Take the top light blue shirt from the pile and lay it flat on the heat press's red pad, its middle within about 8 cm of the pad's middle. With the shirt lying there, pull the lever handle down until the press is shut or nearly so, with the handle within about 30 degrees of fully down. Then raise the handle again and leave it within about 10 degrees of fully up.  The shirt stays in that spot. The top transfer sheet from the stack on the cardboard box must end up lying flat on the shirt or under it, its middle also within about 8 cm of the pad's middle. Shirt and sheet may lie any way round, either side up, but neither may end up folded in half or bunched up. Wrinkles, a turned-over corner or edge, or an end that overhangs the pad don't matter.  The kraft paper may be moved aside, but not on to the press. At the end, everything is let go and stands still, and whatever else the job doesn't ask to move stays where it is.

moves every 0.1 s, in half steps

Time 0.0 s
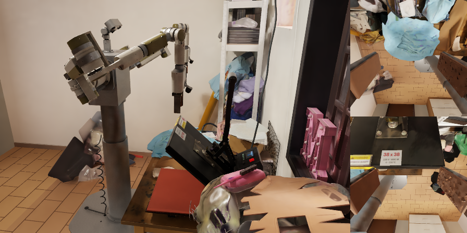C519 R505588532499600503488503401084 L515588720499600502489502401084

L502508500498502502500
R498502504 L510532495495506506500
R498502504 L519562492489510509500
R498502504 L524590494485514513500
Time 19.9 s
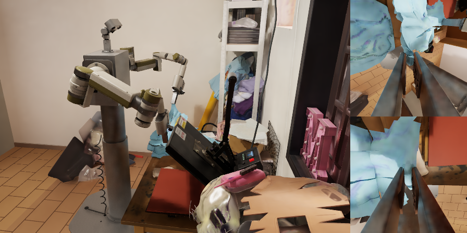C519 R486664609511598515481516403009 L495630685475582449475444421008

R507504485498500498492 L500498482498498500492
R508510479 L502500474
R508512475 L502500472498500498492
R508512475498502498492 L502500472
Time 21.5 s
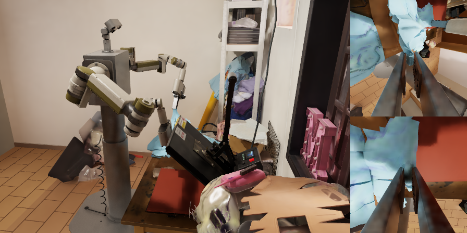C519 R493674592517598509484512402009 L498633665481580444474441424008

R507512483 L500506482
R507510483 L501508484500500498492
R510512479498502498492 L504510480
R510514475498502496492 L504512478500500498492
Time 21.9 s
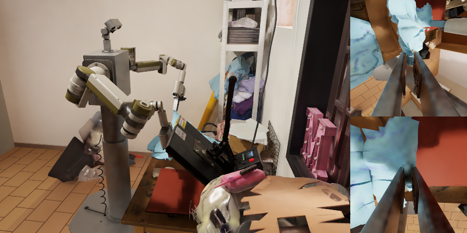C519 R495677588518598508484511402009 L498635661482581443472441424008

R508514477 L504512476
R508514475500502498492 L502512476500500498492
R507508485 L501506486
R507508485500502496492 L501508488500500498492
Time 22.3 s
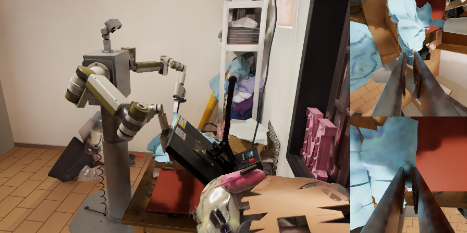C519 R497679583520598508484511402009 L499637657483581443471441425008

R510510481 L504514482500500496492
R510512475500502496493 L504518480500502496492
R512512475499504494493 L504518480499500494492
R510514477500504496493 L504516480
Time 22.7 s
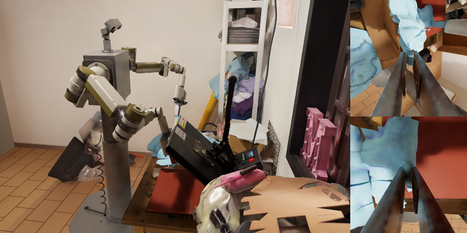C519 R500681579524597507484511402009 L501640653487581443469442425008

R505508486 L501510488
R507508483500502496492 L501512488500502496492
R510510481499502494492 L507518483499502494492
R510512477499502494493 L506522481499500494492
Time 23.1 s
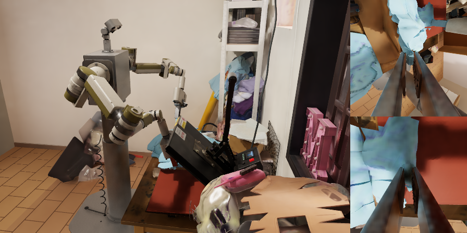C519 R502683575527596507484511402009 L502644650489581443466443425008

R510512477499502494493 L506522481499500494492
R510512475499504494493 L505520484500500496492
R507508483 L503514488
R507508483500502496492 L505516488500500496492
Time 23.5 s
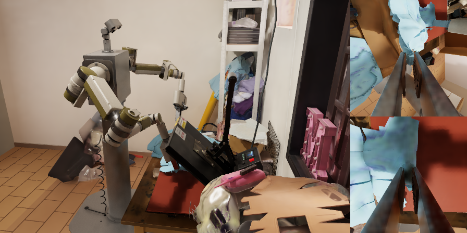C519 R504685571531595506484512402009 L504647647492582443464444425008

R508508479502502496492 L507518485499502494492
R508510475502504496493 L507520483499502494492
R510510475499504494493 L506522481
R510510477499502494492 L506522481500500496492
